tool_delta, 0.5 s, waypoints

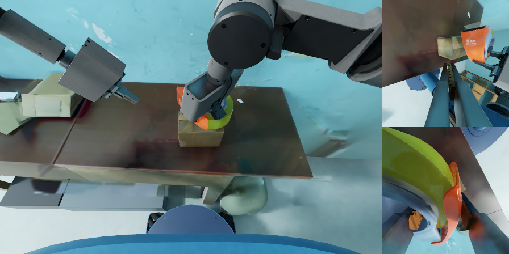R 27 367 279, -15 98 14, -73 -1 -68, 38. L -156 333 304, 64 77 0, 77 -64 -2, 0. Base. Head 0 57. Camera 545, 0 84 54, 100 0 0

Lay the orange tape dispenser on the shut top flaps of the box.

R499514501501500500462 L500500500 B500500500 E500501
